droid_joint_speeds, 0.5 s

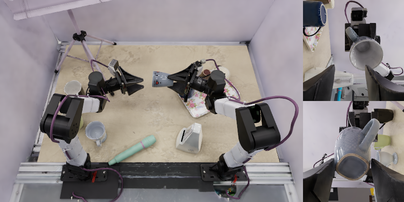R joints 13 93 41 51 -52 90, 342 -68 222, 44 90 -1, -2 0 -100, 57. L joints -12 102 42 59 53 -91, 353 63 191, 40 -91 -2, 3 0 100, 46. Camera -152 18 966, 47 -1 -88, 0 -100 0

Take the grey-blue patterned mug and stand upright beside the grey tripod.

[0.00, 0.00, -0.01, 0.00, 0.00, 0.00, 0.82, -0.01, 0.00, 0.00, 0.00, -0.01, 0.00, 0.47]
